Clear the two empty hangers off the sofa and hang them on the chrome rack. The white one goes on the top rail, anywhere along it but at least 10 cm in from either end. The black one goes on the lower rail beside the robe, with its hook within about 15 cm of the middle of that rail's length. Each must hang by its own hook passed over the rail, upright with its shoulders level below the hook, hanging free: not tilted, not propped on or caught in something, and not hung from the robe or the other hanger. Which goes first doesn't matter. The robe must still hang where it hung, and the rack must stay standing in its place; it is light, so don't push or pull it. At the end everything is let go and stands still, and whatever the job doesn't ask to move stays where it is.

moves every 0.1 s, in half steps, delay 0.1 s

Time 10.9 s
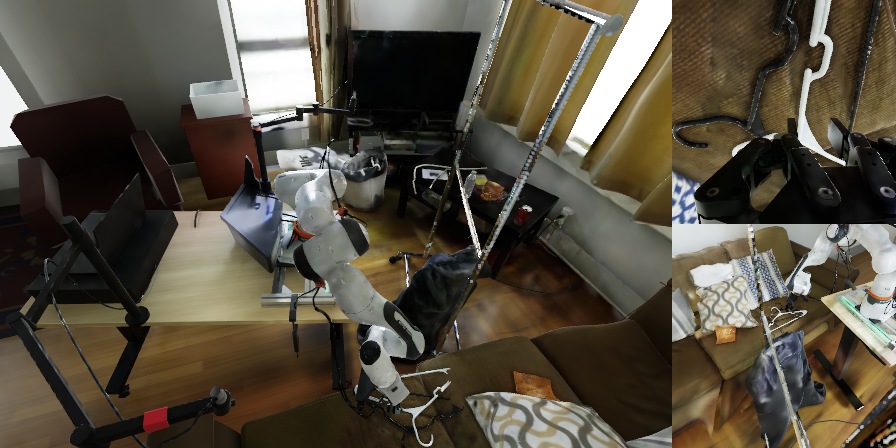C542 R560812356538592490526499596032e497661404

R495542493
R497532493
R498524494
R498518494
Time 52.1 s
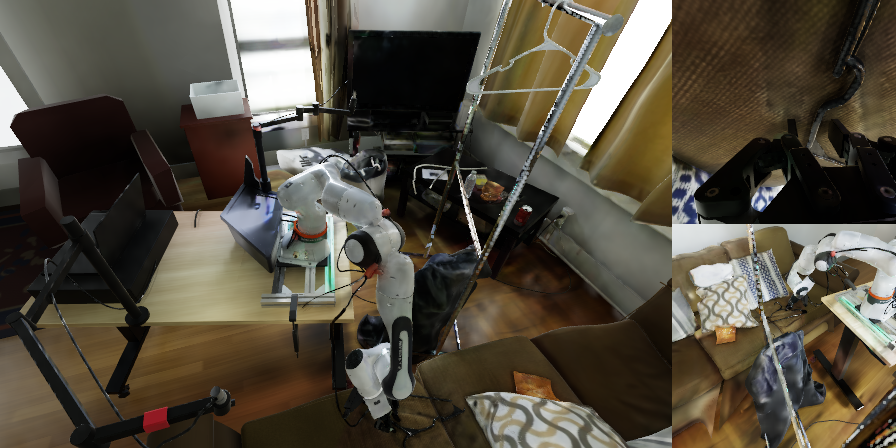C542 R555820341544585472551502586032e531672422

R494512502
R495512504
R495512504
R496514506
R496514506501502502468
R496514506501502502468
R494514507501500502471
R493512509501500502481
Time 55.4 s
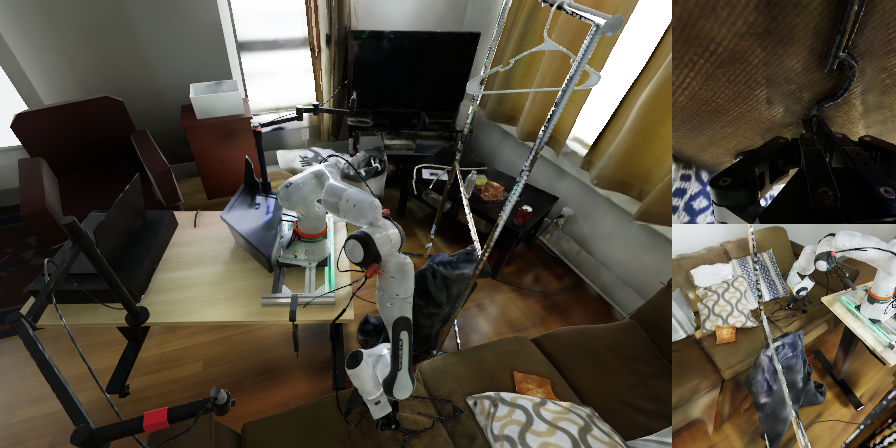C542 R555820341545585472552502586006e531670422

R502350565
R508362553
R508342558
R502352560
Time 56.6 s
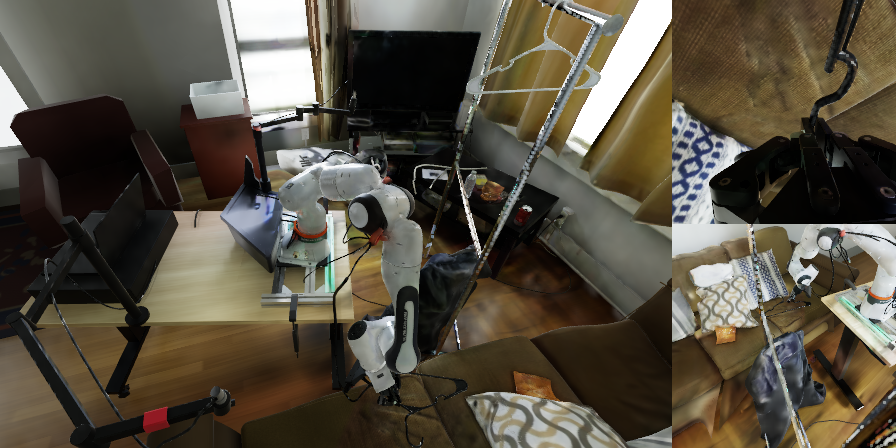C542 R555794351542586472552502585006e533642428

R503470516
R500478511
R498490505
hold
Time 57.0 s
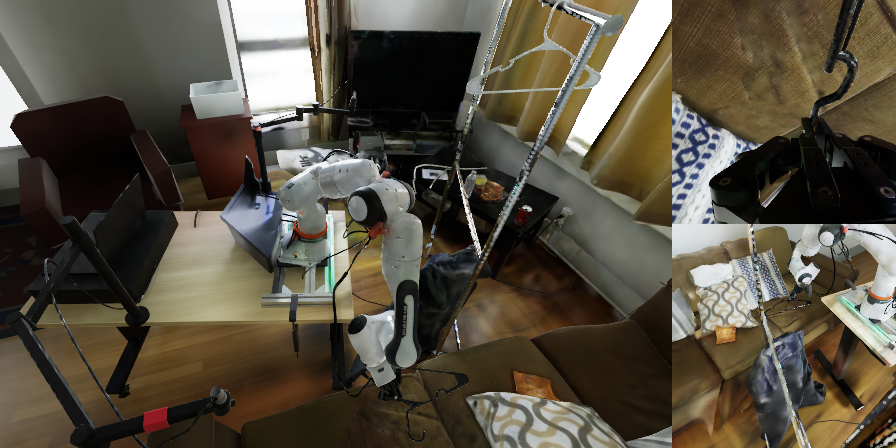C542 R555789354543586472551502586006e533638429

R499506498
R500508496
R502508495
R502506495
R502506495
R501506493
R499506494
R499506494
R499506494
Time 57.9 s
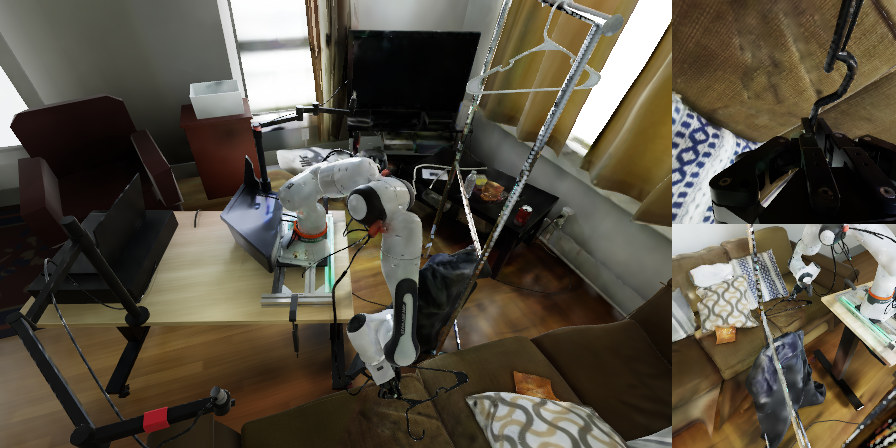C542 R555789354544586472551502586006e533637429

R501506493
R502504495
R501502497
hold
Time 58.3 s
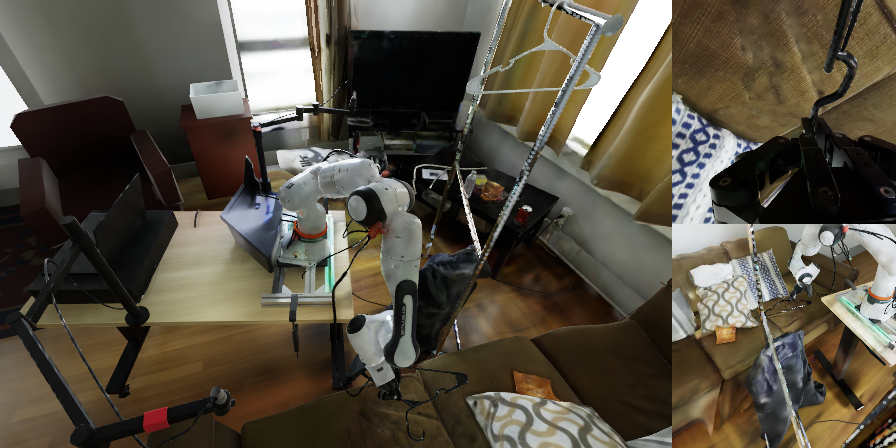C542 R555790354544586472551502586006e533638429

hold
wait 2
R504470518503492503494
R509440535508484508494
R514400562513472514494
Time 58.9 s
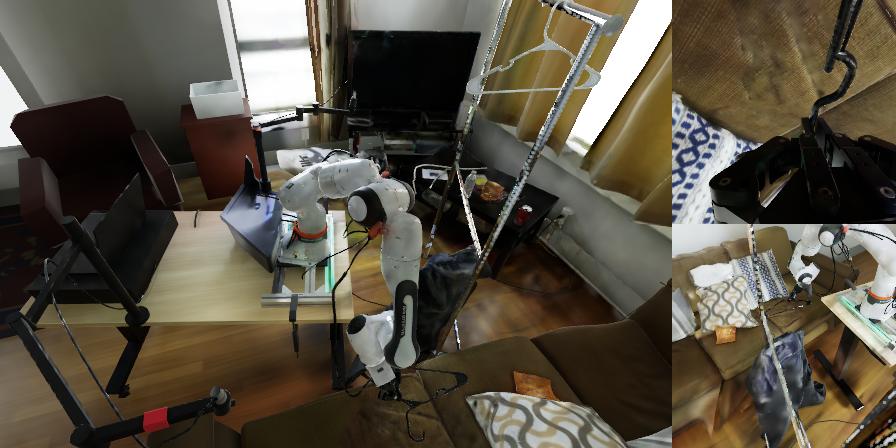C542 R555789354544586473550502587006e533636429

R517366584518466516494
R520342600520464520494
R512374587515476515494
R506374593515474515494
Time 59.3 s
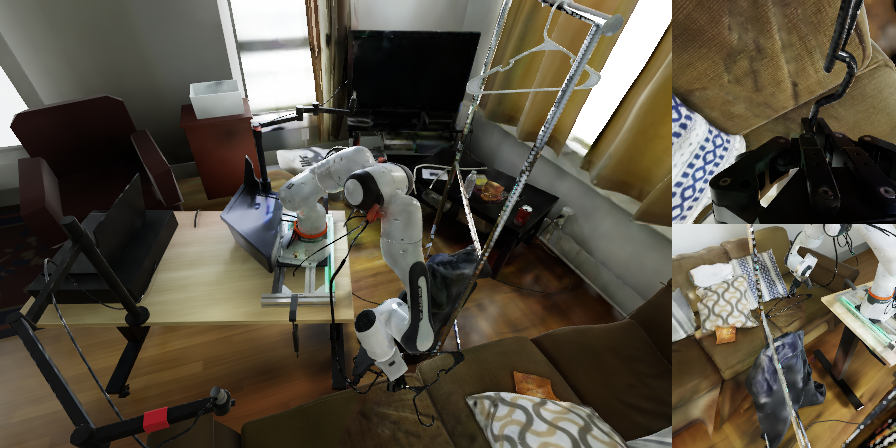C542 R559775360541590486533499594006e530625434

R498376601519472518494
R494366607520466522494
R502352615522464521494
R500386596517476514494
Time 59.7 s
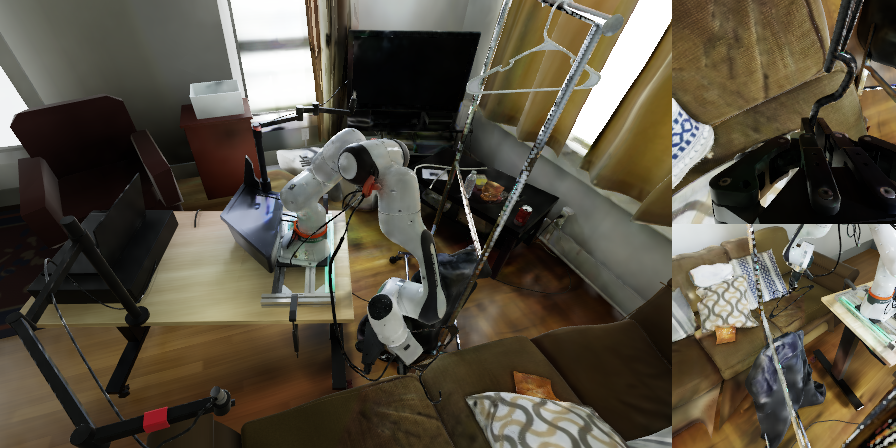C542 R562759370534594499517495598006e526611443

R499386598519476514494
R495386605518474516494
R496374611520470520494
R503364623515470520494
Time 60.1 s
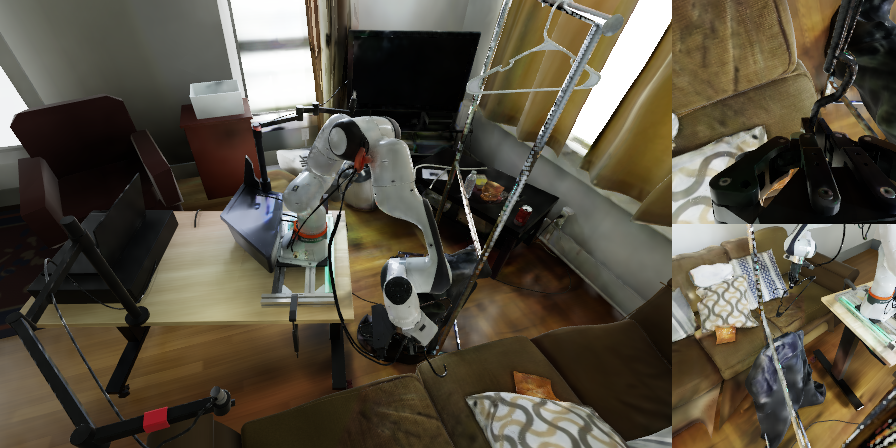C542 R564743380526596511501488599006e519600454

R502398600512480512494
R500402605510482513494
R495406613507480517494
R496398626502478521494
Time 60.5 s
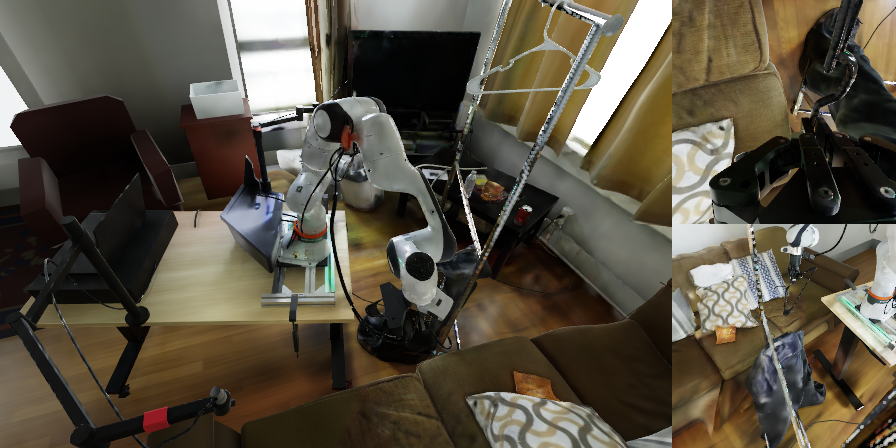C542 R567727392517597518488483598006e509591463

R507392641497480519494
R509390651494482516494
R501422617496488511494
R494438605495492509494
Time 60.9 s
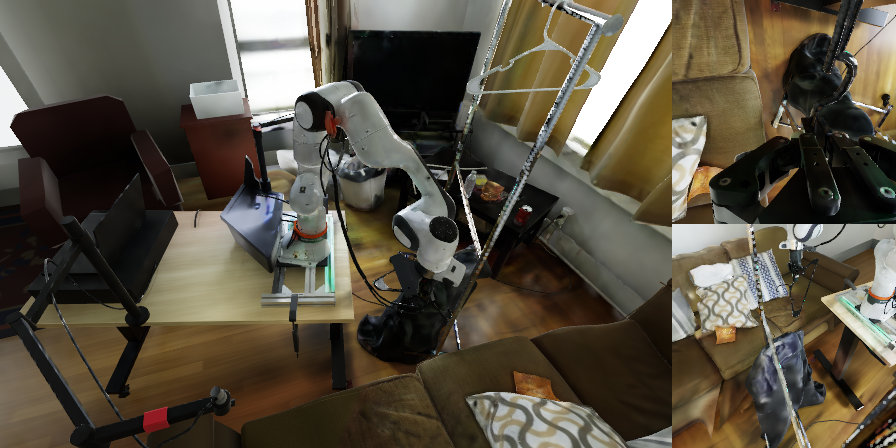C542 R570712409505598518478484596006e496585469

R488452593492494508494
R489456594490494511494
R491466580491496508494
R494466586489498509494
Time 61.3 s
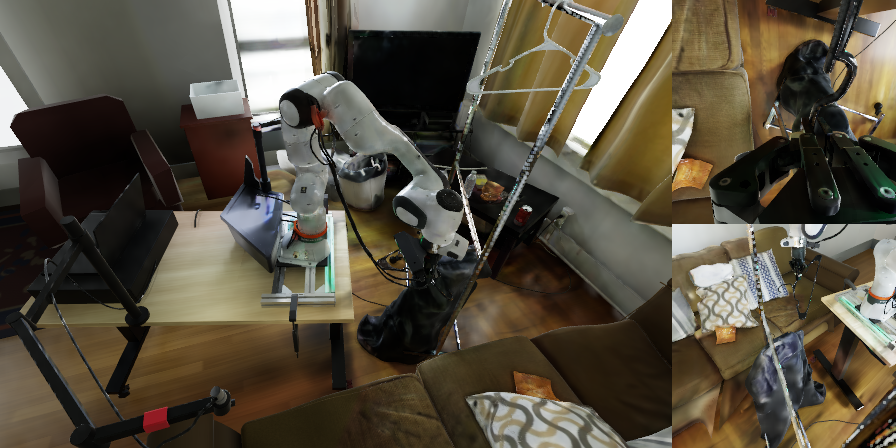C542 R571704421501599514473487595006e485582473

R493466588484498509494
R494464596481498511494
R491470580484498509494
R492472582483500507494
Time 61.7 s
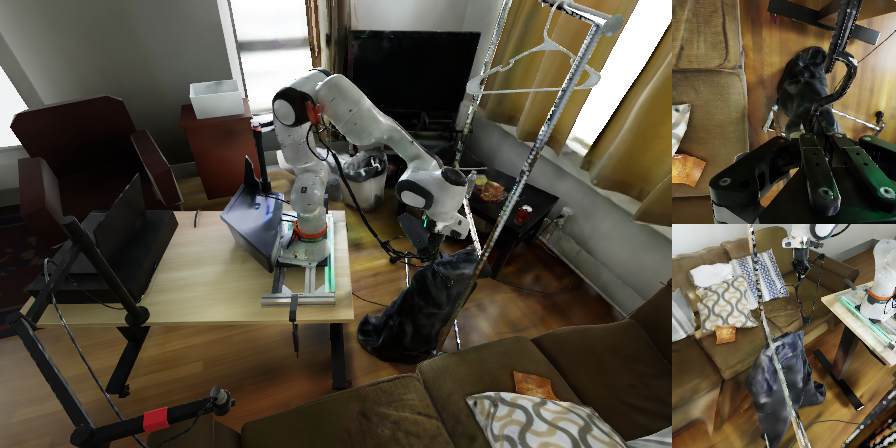C542 R574699432497600507471492595006e479582476

R489472581479500507494
R493472588477500508494
R492478576479500507494
R492478578478500505494
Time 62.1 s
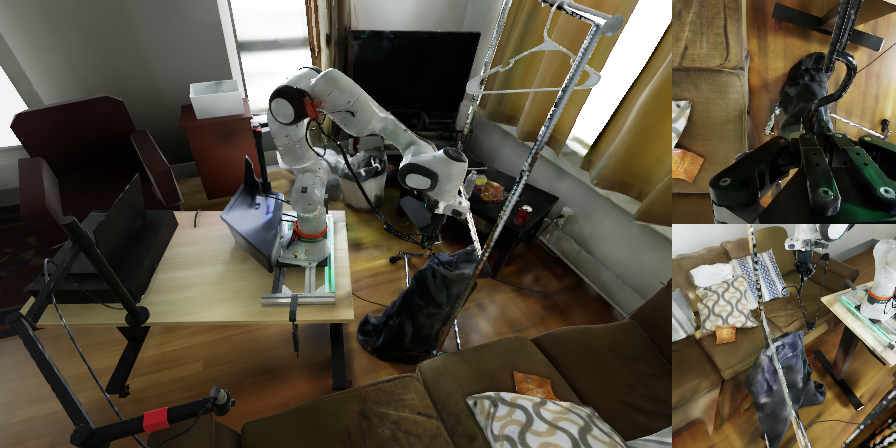C542 R576695444494600499469499595006e475582479

R492480576476502504494
R493478584474502505494
R491482569477502503494
R494482570475500502494
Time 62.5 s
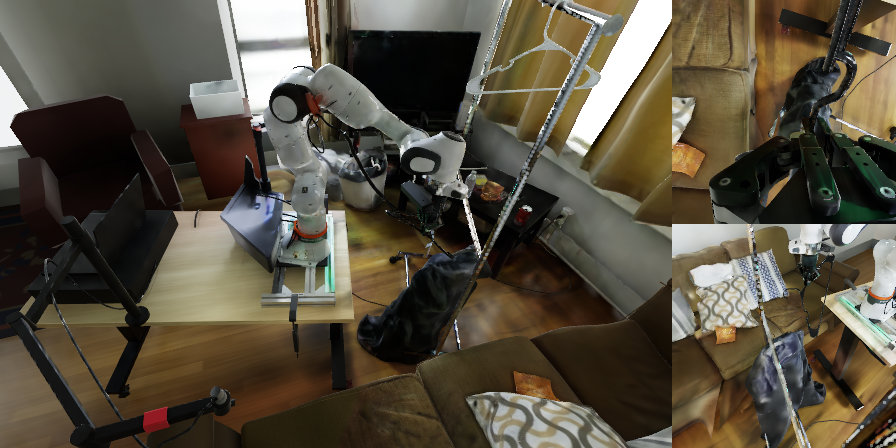C542 R578692455492599490468507594006e473582482

R496484571472500501494
R499484579470498500494
R498486564474500500494
R502486565472500497494
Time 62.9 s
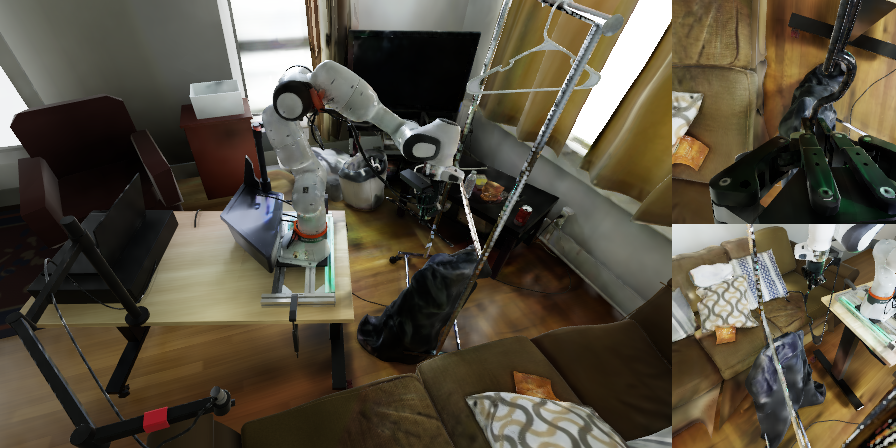C542 R579690467492597479466517592006e472582484

R506486565470498496494
R513486575467498495494
R510488563472498495494
R515494565471498493494
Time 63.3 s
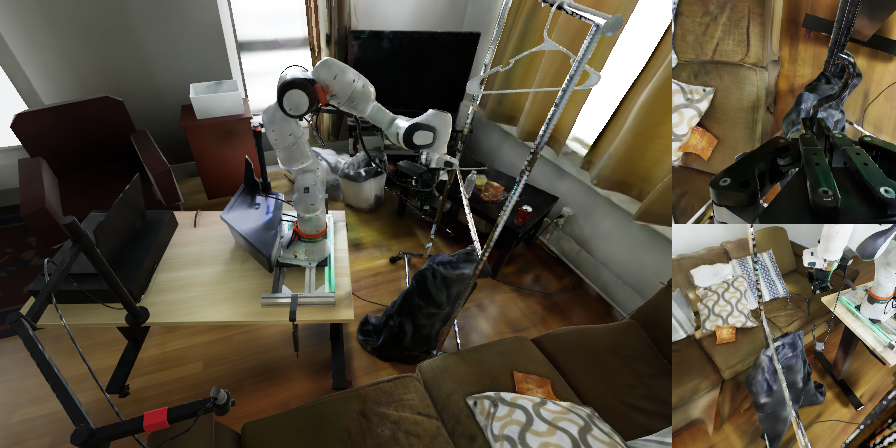C542 R580689479495594468463529589006e472582487

R522500565470496491494
R526502574467496490494
R522504560473498492494
R524506566471496489494
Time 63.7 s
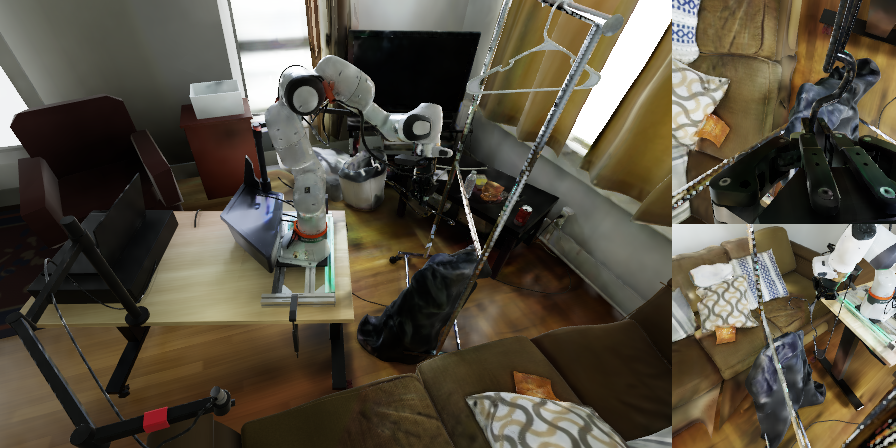C542 R583689490501590456461541583006e475582490

R530510568469494485494
R532512573466492482494
R533518581465492480494
R535522585466490478494
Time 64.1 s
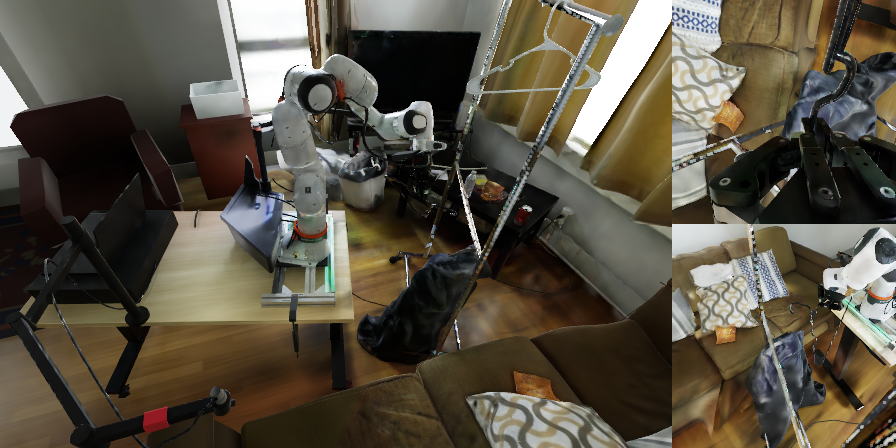C542 R586691500509583445460554574006e481582492

R535522576469490479494
R537528575469490474494
R540532576468490472494
R538530566471490473494
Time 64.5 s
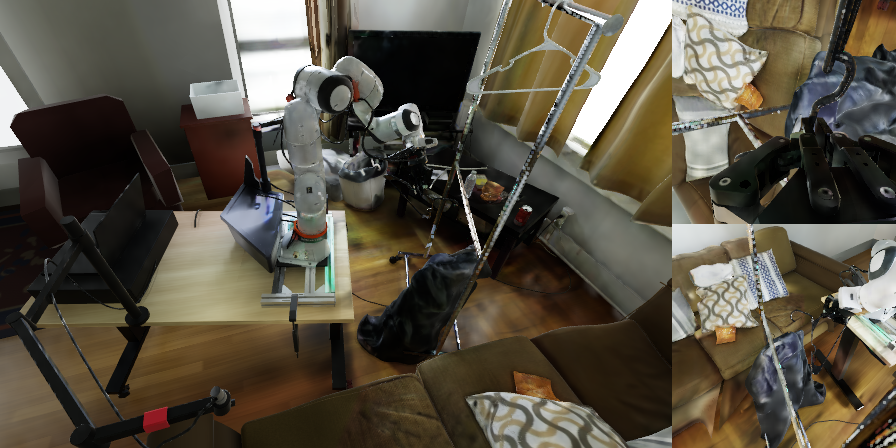C542 R590694511521572434461568562006e491584495

R540538572472490471494
R545542572470488467494
R538536562476490471494
R539546564475490467494
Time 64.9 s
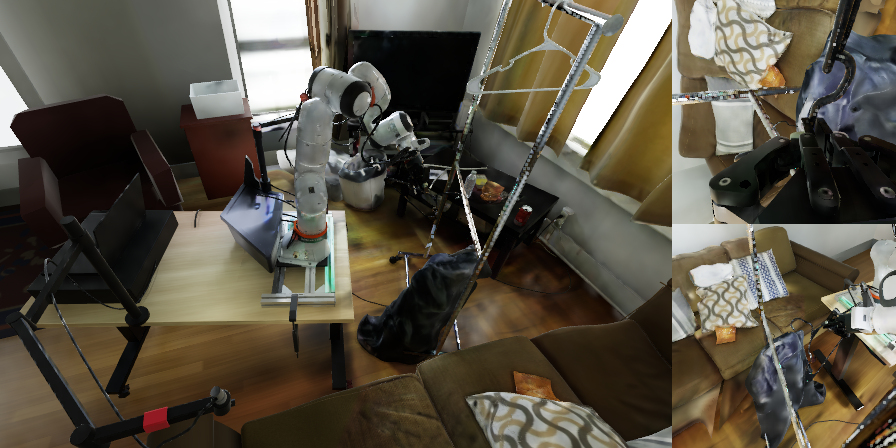C542 R594699521534559427467580550006e504588499

R543550564475488463494
R538540553479490468494e572556560
R538554553480488463494e572568571
R544558551477488458494
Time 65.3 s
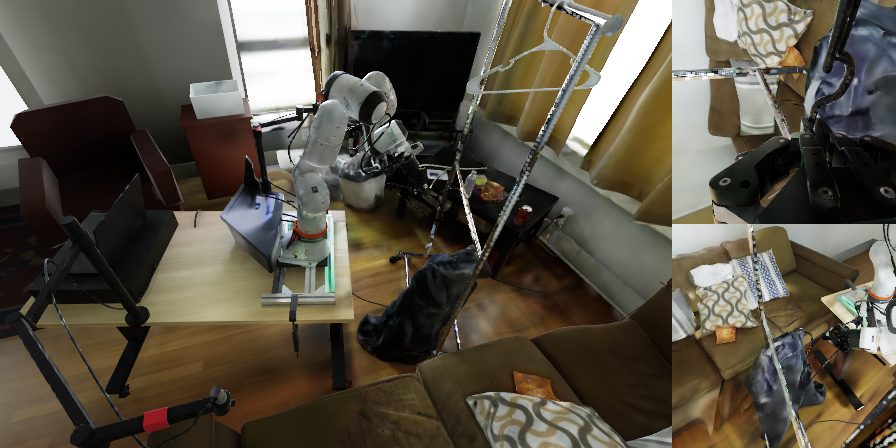C542 R599706528545546424475589539006e517595506

R535542541480490465494
R537554540481488460494
R541562539481486456494
R536546532485488461494
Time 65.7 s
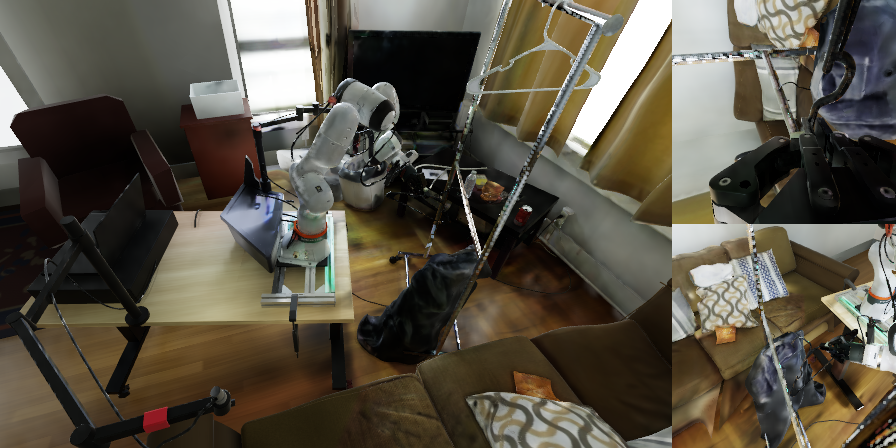C542 R603714532555531422487595529006e525605514

R534558529484486459494
R539564529484486454494
R533548525487486460494
R535560524488486457494
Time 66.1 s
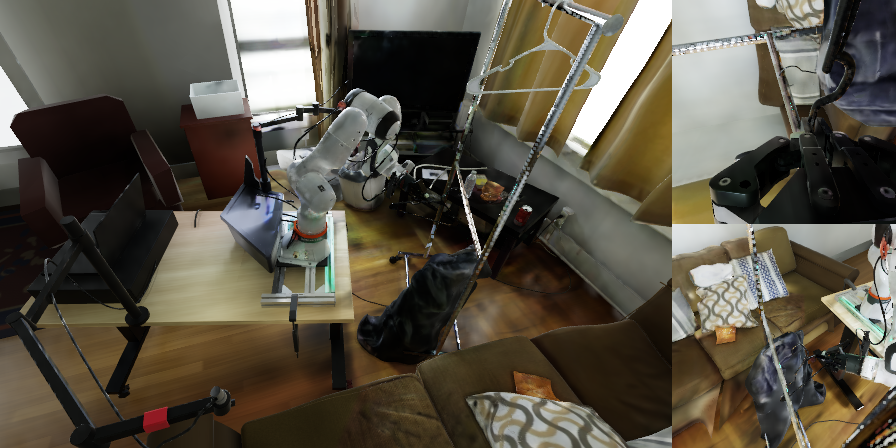C542 R608723534563515424502598521006e532616522

R535562526486484454494
R533550525489484459494
R529550527490484461494
R525544526490486463494
